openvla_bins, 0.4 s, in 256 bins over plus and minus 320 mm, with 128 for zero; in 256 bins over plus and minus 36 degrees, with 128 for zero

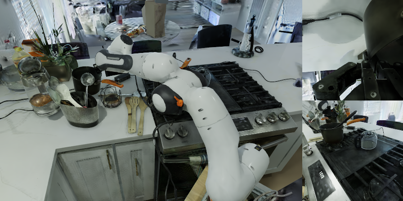R -318 -178 1177, -58 34 74, -71 22 -66, 5. Camera 758, 0 -78 -63

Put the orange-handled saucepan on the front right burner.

137 116 124 130 129 131 0
